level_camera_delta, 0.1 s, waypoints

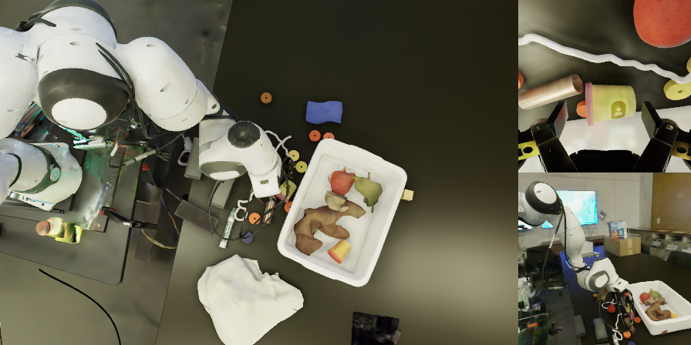R 68 1096 125, 30 92 -24, 61 1 79, 83. Camera 1139, 0 99 16, 100 0 0

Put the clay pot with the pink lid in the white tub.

R515517495499500498499
